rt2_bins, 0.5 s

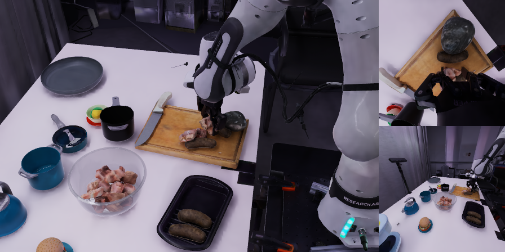R 397 -312 58, 1 -1 -100, -67 74 -1, 58. Camera 260 712 970, 15 -74 -66, -98 -20 0

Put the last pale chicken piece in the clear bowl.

0 166 173 174 128 128 128 204
